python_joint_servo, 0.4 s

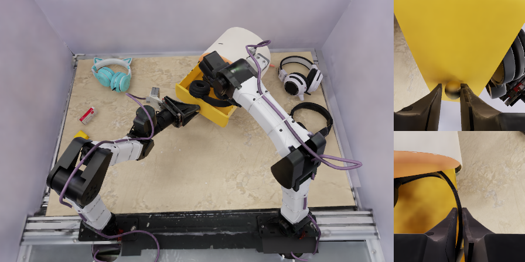R joints 34 116 120 -81 43 72, 398 -150 209, 50 -48 -72, -69 -72 -1, 7. L joints -27 105 45 53 20 -87, 386 1 152, 66 -74 -14, 10 -9 99, 22. Camera -26 -8 898, 40 1 -92, -2 -100 -1
right.servo_j([0.586, 2.021, 2.098, -1.412, 0.749, 1.258])
right.gripper.move(0.007)
left.servo_j([-0.476, 1.837, 0.783, 0.917, 0.355, -1.522])
left.gripper.move(0.022)

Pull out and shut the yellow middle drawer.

right.servo_j([0.657, 2.011, 1.881, -1.136, 0.949, 1.217])
right.gripper.move(0.000)
left.servo_j([-0.479, 1.835, 0.777, 0.935, 0.327, -1.534])
left.gripper.move(0.000)
